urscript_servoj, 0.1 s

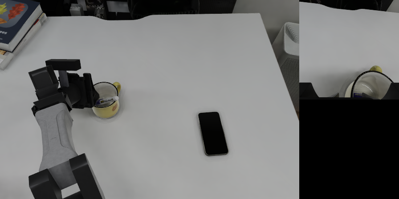R joints 25 143 118 -21 37 15, 583 165 64, 75 -31 -58, -21 -95 24, 45. Camera 147 -19 771, 52 -1 -86, 0 -100 1
servoj([0.4278, 2.5021, 2.0681, -0.3718, 0.6373, 0.2589])
rq_move(101)

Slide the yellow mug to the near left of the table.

servoj([0.4187, 2.5195, 2.0997, -0.3680, 0.6190, 0.2416])
rq_move(99)
